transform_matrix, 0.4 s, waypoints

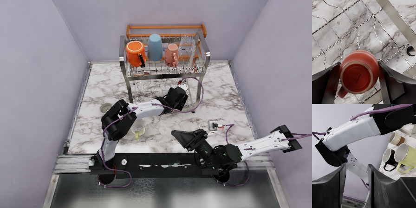R 75 -46 291, 75 64 16, 37 -21 -91, 36. L 351 -97 73, 68 -42 -61, -53 -85 -1, 65. Camera -113 42 855, 49 -1 -87, -1 -100 0
right matrix: 0.552 0.369 0.748 0.075 -0.737 -0.205 0.644 -0.046 0.391 -0.907 0.158 0.291; gripper: 0.036
left matrix: 0.510 -0.533 0.676 0.351 -0.333 -0.846 -0.416 -0.097 0.794 -0.012 -0.608 0.073; gripper: 0.065

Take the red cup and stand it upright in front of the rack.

right matrix: 0.536 0.445 0.718 0.076 -0.691 -0.257 0.675 -0.044 0.485 -0.858 0.170 0.285
left matrix: 0.438 -0.514 0.738 0.355 -0.223 -0.857 -0.464 -0.101 0.871 0.039 -0.490 0.108; gripper: 0.024
